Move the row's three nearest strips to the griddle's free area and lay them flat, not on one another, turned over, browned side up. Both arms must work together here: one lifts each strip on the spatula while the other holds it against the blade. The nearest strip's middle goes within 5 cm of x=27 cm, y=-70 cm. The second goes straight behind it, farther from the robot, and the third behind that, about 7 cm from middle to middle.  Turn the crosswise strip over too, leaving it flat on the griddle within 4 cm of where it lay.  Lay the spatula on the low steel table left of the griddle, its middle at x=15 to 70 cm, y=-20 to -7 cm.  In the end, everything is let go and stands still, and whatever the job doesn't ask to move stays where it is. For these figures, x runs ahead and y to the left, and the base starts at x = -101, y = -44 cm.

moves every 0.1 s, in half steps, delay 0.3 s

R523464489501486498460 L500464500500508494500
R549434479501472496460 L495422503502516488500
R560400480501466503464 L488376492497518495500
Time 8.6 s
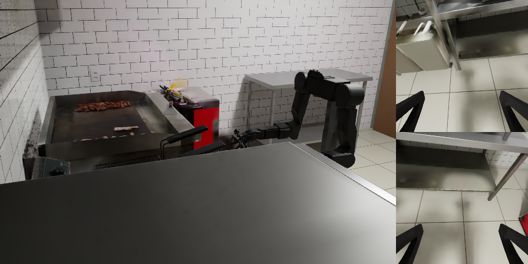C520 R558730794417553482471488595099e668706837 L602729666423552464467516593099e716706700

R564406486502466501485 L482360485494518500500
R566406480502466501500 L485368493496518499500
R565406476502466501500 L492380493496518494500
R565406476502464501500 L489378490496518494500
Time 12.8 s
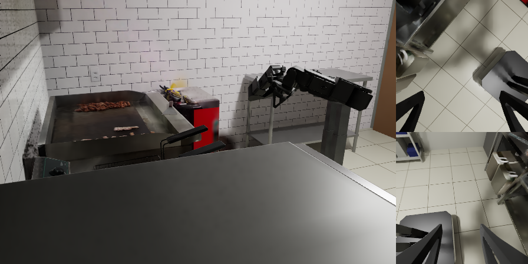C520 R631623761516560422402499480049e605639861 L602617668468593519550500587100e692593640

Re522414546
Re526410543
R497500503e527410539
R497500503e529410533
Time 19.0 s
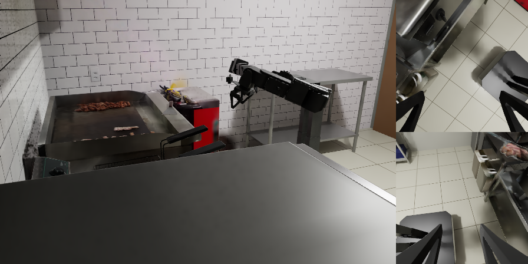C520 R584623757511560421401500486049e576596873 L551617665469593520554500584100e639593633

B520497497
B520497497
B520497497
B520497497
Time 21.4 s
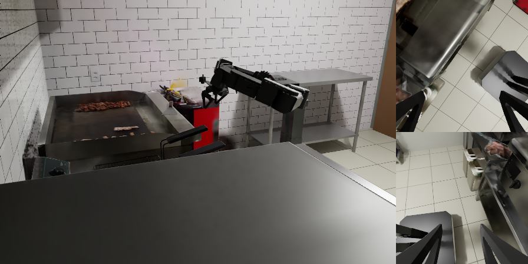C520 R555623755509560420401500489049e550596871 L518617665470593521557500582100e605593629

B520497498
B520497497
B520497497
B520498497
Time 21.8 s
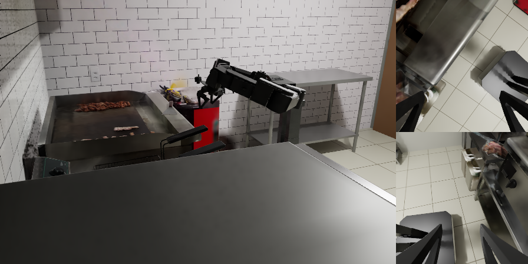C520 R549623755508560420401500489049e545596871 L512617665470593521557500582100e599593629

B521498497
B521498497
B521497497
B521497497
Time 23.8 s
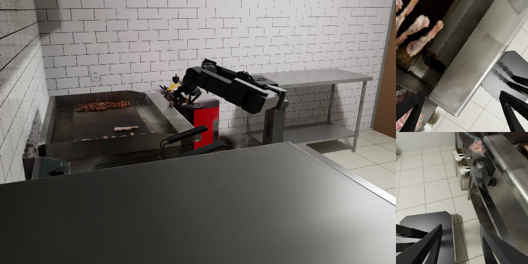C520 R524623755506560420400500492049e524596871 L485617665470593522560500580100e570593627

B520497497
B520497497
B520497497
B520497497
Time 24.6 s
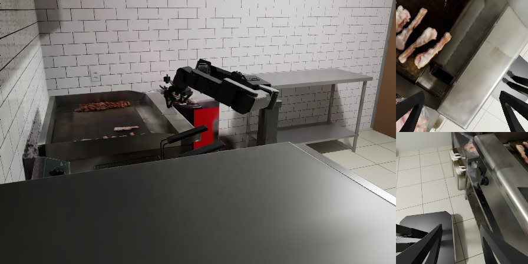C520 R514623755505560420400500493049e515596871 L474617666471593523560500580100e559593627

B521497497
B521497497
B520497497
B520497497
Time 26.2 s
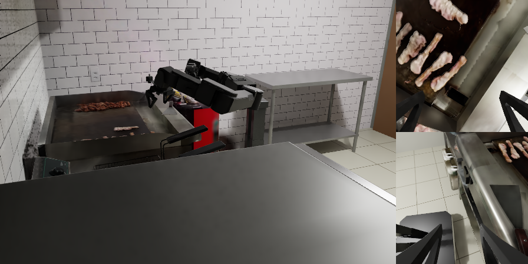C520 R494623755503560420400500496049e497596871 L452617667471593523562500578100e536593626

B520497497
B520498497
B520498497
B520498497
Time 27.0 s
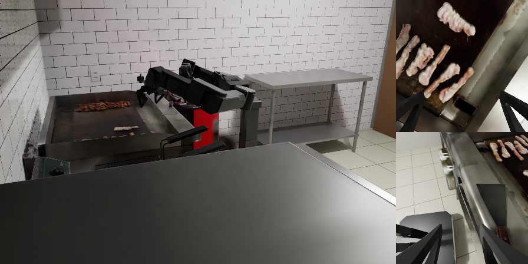C520 R484623756503560420400500497049e489596872 L441617668471593523563500578100e525593626

B521497497
B520497497
B520497497
B520498497
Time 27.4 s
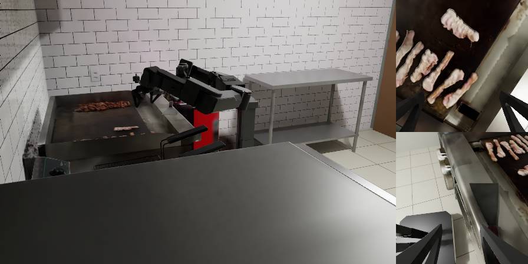C520 R479623756502560420400500497049e484596872 L435617669471593524563500577100e519593626

B520498497
B520498497
B520497498
B520497498
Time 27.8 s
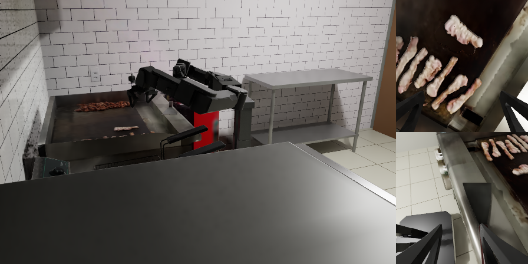C520 R475623756502560420400500498049e480596872 L430617669472593524564500577100e514593626

B520497497
B521497497
B521497497
B521497497
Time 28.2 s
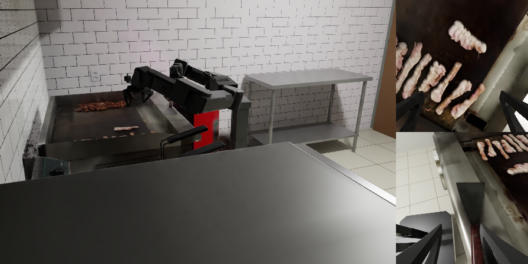C520 R469623756501560420400500498049e476596872 L425617670472593524564500577100e507593626

B516498498
B510499499
B506499499
hold
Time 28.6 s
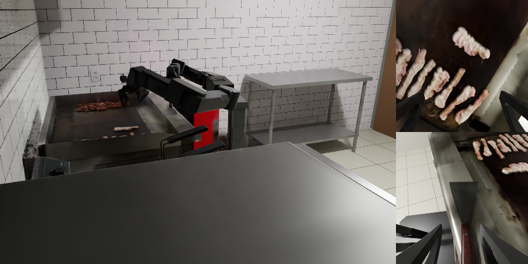C520 R464623757501560420400500499049e471596873 L419617670472593524565500576100e502593626

hold
hold
hold
R500516512 L484518514496514497460
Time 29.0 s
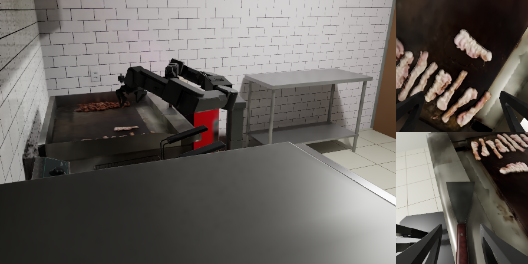C520 R462623757501560420400500499049e470596873 L417617670472593524565500576100e499593627

R501530524 L467536530491528495460
R497542532 L456552536489530490466
R499550532 L459554532489530490486
R504552527 L465552519491528491500e447484543
R506554525501498494500 L468554514491528491500e449484545
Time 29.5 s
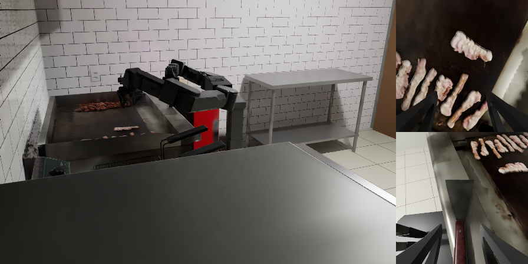C520 R462624758500559420400498498049e471597874 L415620673475594524573502569064e496592628

R509552520 L475550506487524492500
R504546515 L479536507492520497500
R504538513 L485538506495516495500
R505532509 L488536500495512495500e478486529
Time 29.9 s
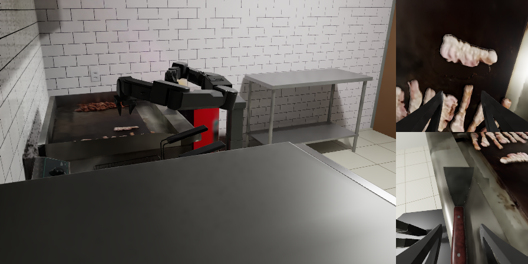C520 R461632764500559419400498498049e475602879 L409633679488597520588501548050e484591637

R505528507 L490526501494510497500e484472530
R505524505 L493512493490506499500
R507524505 L492504499496506501500
R505522505 L494506501498506500500
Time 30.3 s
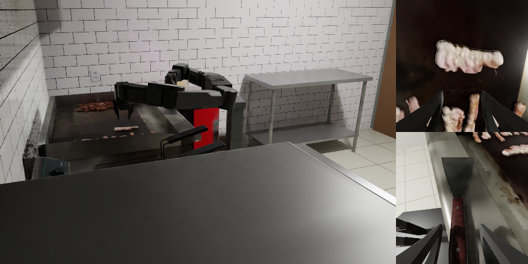C520 R461638766501559419400499499049e477604880 L407641681494598518594500533050e478591642

R507520505 L494510501498506500500e488476525
R507520505 L494516501498506498500e488470531
R507518505 L495506491490506499500
R508516503 L492492497
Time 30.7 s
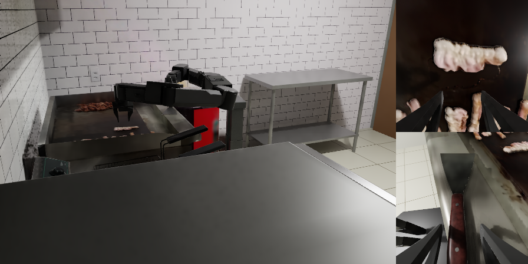C520 R461640766501559419400499499049e476605880 L406642680494599515596501529050e476590645

R508512503 L492492499
R508510503 L494492499
R508510503 L494492501
R508510503 L494492501
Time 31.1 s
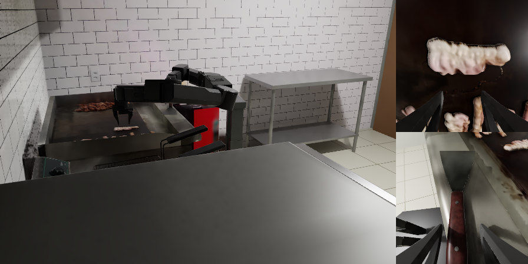C520 R461642766501559419400500499049e477606880 L406646681497599514597499525050e474587648

R508508501 L494492501
R506504501 L496492501
L498494500
hold
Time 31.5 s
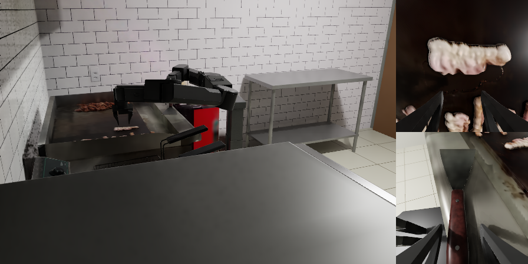C520 R461643766501560420400500499049e477606880 L406646681497599514597499525050e474587648

hold
hold
R500500500500500500460
R500500500500500500460
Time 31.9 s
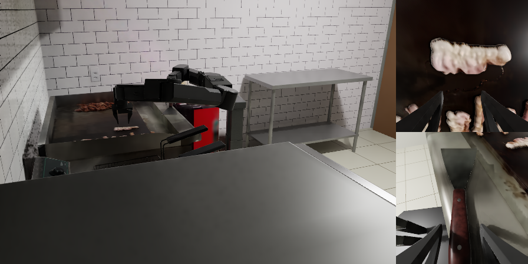C520 R461643766501560420400500499049e477606880 L406645681496599514597500525050e474586649

R500500500500500500464
R500500500500500500476
R500500500500500500476
R500500500500500500476
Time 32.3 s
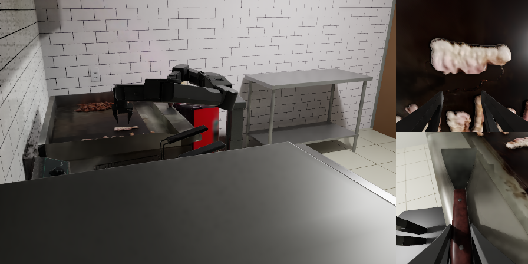C520 R461643766501560420400500499024e477606880 L406645681496599514597500525050e474586649

R474464498
R450428497502498500490
R414422492503500508490
R401434484503500510490
R409452487505500505490
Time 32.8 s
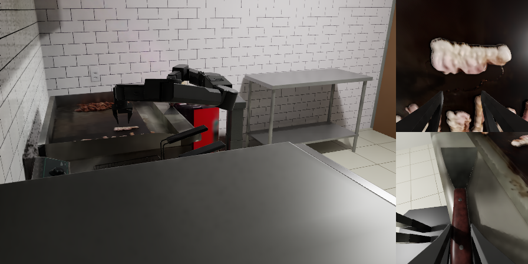C520 R462642767506561421400504496024e476606880 L406645681496599514597500525050e474586649

R435460489
R435462491499502504490
R430466492502498502490
R407460485501500504490
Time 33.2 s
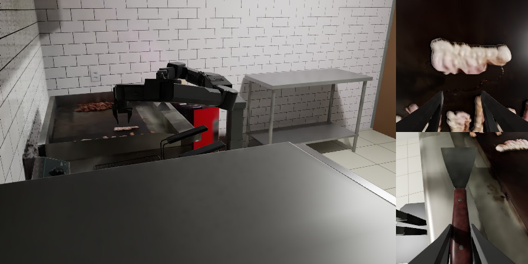C520 R448634767505565425400502494024e471602875 L406645681496599514597500525050e474586649

R433466486
R433468488499502504490
R428472492504498503490
R407468485504502503490
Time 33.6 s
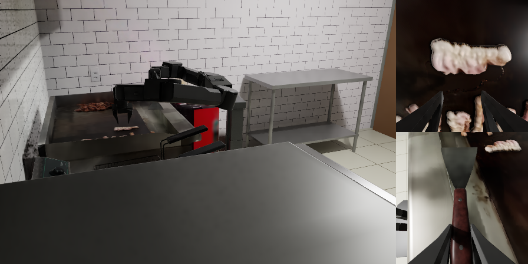C520 R437631766507568427400501492024e465600870 L406645681496599514597500525050e474586649

R433470486
R435474489500502502490
R430476492502496502490
R409476485502500502490
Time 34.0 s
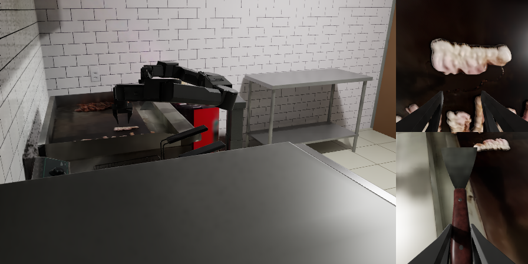C520 R427630765508571430401501489024e460599865 L406645681496599514597500525050e474586649

R435476487
R435482489502504502490
R431488490504498503490
R418488482504500501490
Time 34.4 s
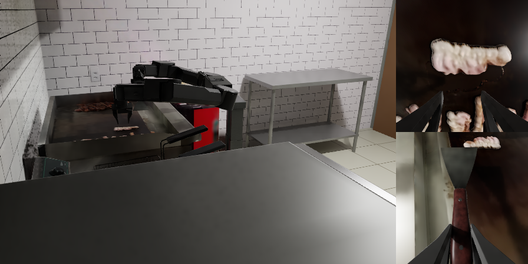C520 R414629765509573432401500487024e453597856 L406645681496599514597500525050e474586649

R436486485
R447494492502504500490
R456500496504500503490
R459502488504500503490
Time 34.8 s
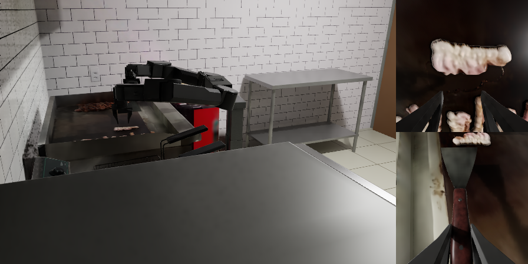C520 R403629764511576436401500484024e448596847 L405645681496599514597500525050e474586649

R468502485502500500490
R473504490502500498490
R477502491
R479500489500500500490
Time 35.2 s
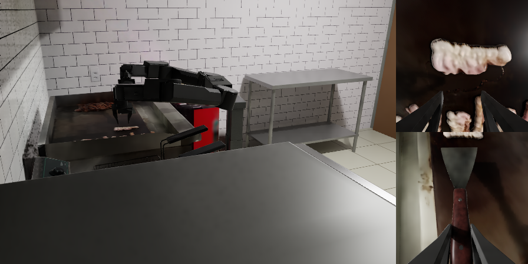C520 R396630764510579439402499483024e444596841 L406645681496599514597500525050e474586649

R481500489
R482500487500500498490
R483500490e492488469
R488496488
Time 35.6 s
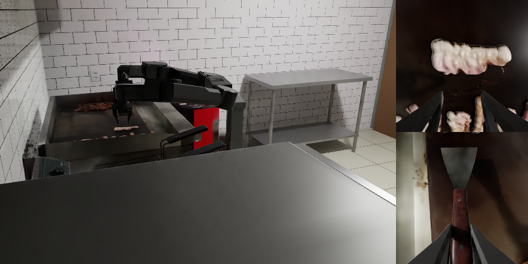C520 R392632764511580441402499481024e442596836 L406645681496599514597500525050e474586649

R491490493
R493474489
R494474487
R494474487
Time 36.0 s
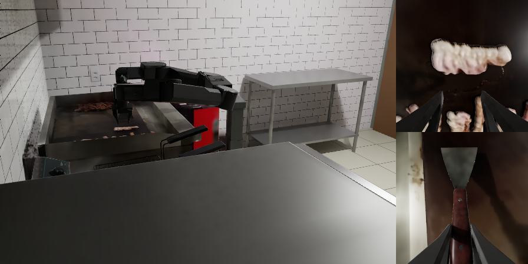C520 R391636764513581443402502481024e441596833 L406645681496599514597500525050e474586649

R496474487
R497478490
R499484496
R498494498
R498496498
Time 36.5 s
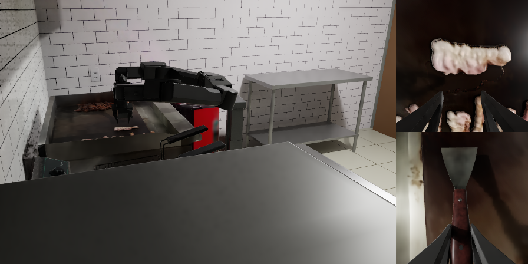C520 R390635763512581442402502481024e441595832 L406645681496599514597500525050e474586649

hold
hold
hold
hold
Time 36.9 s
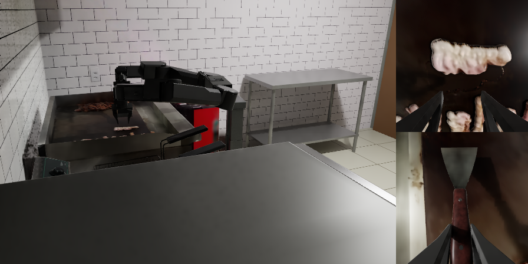C520 R390633763512580442402501482024e441594832 L406645681496599514597500525050e474586649

R507502497506500503490 L498514500494500499500
R511504493510502503490 L496526499490500497500
R515510494510498503490 L497534506491502495500
R514518498508496503490 L499542504491500495500e483500522
R508518503506500503490 L502536500495500495500e490496515
R508518501 L505526495492500497500
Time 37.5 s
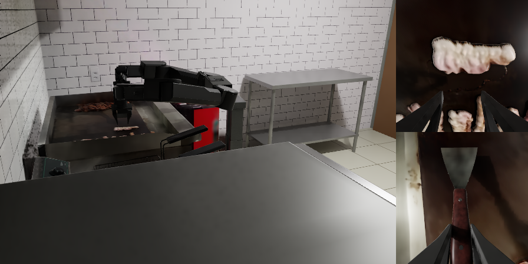C520 R390633761510582444401500483024e441594832 L405646680496599510597501524050e473586650

R507520505504498501490 L500516502
R503526510 L503518507496502497500
R503524510504502499490 L505518507
R505526509 L505520509
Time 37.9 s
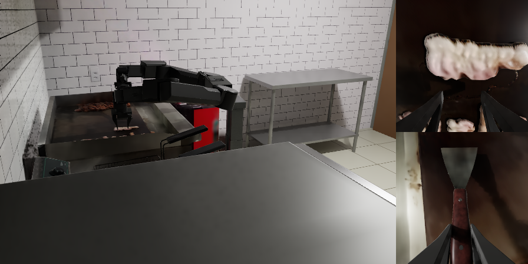C520 R391634760508584446402498482024e441593832 L404652679498600505597501526050e471586652

R505530511 L505526507
R504528513 L505524505
R504532513 L507522507
R504534513 L505522507
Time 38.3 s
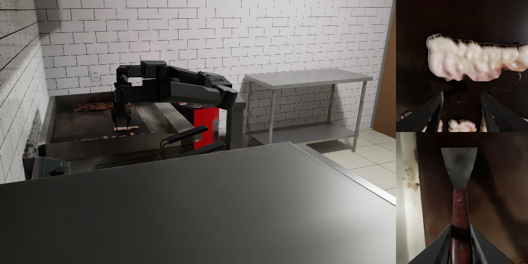C520 R391634759507584447402497483024e441593832 L404653680497600504597502526050e471586652

R504532513 L507522505
R504528513 L507518507
R502524512 L507512507
R502524512 L507510507
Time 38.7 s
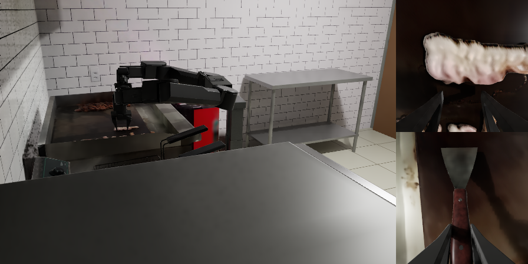C520 R391636760507584447402497483024e441594832 L404655679498600503597501526050e471587652

R503522510 L507510507
R503524510 L507510507
R503520508 L505510505
R503510505 L504508503
R502504502 L502504502
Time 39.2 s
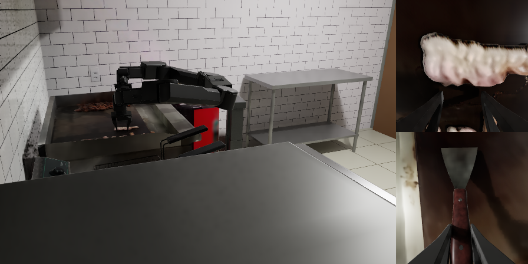C520 R391637760507584447402498483024e441595832 L404656679498600503597501526050e470588652

R502504502
hold
hold
hold
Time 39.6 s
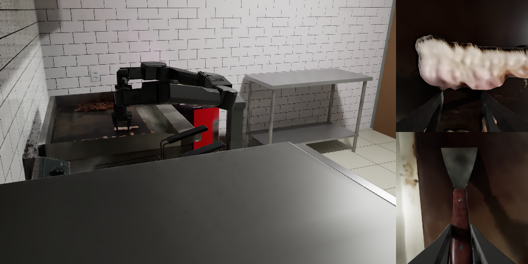C520 R392639761508584447401499483024e441596833 L405657680499600504597500525050e470588652

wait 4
L502506500
L500510500
L502510500
L502510498
L502510498
L502508498
L502510498
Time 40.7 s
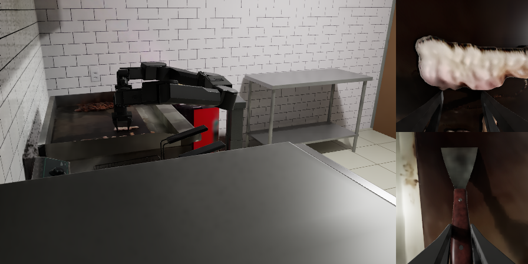C520 R392639761508584447401499483024e441596833 L405657680498600504597501525050e470588652

L502508498
L502508498
L502508498
L502508498
L502508498
L502508498
L502508498
L502508498
L502496498
R500500498502498498490 L502484498
L499486504
L495488505
R497498495 L491490519
R497496493 L487488534500502502500
R499498492 L484488554500506502500
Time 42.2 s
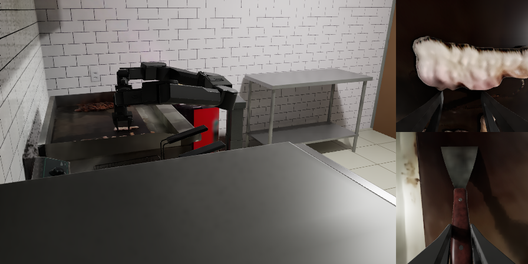C520 R392639761509585448402499482024e441596833 L405657680500600504597499525050e470588653

R501498490 L483486564500508502500
R501498490 L483488562504506503500
R504498488 L484490554508504503500
R503498490 L486492538508502503500
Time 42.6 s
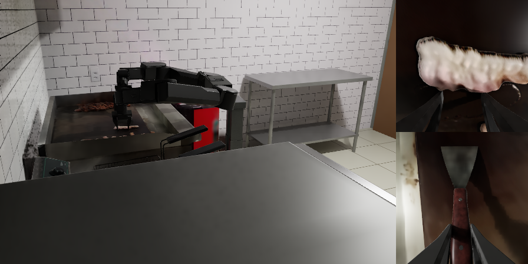C520 R392639761509585448402500482024e441596833 L403657687499600503597500523050e468588656

R503498490 L487492533508500501500
R503498490 L488490529510500503500
R503500490 L486490524510500503500
R503500490 L488490514
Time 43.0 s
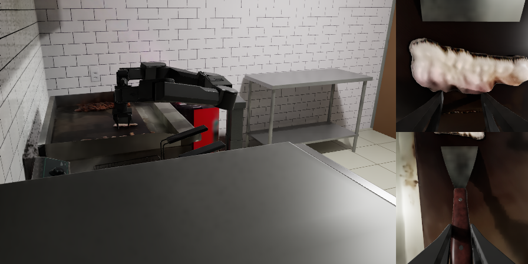C520 R392639760509585448401500483024e441596832 L402657696499600506598500519050e465588660

R503500492 L489492508
R503500492 L488490510504498503500
R503500492 L488490512506498503500
R503500490 L486492514508496503500
